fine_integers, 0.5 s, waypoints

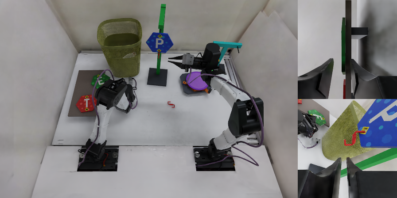R 396 -69 312, 18 98 -3, 70 -10 71, 11. L 429 296 63, 73 68 -1, 1 -2 -100, 29. Camera -190 44 943, 50 -1 -87, -1 -100 0
39636,-6905,31213,-9297,-17740,-18504,1086,42905,29585,6314,-14871,6301,-6567,2880

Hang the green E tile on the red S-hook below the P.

39626,-6901,31169,-9336,-17705,-18533,1080,43985,30077,6460,-14782,6657,-6524,2884
